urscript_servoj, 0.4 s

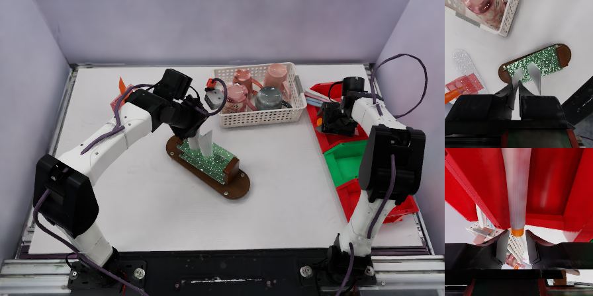R joints -8 110 79 -35 -1 91, 451 -324 67, 40 -3 -91, -91 14 -40, 38. L joints -30 98 86 -45 11 26, 350 79 170, 37 -45 -81, -85 -52 -10, 9. Camera -173 2 946, 52 -1 -86, -1 -100 0
servoj([-0.1321, 1.9210, 1.3733, -0.6102, -0.0202, 1.5879]) # right
rq_move(149) # right
servoj([-0.5315, 1.7028, 1.5041, -0.7805, 0.1985, 0.4598]) # left
rq_move(230) # left

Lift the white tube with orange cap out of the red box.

rq_move(152) # right
servoj([-0.5289, 1.6974, 1.5187, -0.7911, 0.1998, 0.4608]) # left
rq_move(255) # left
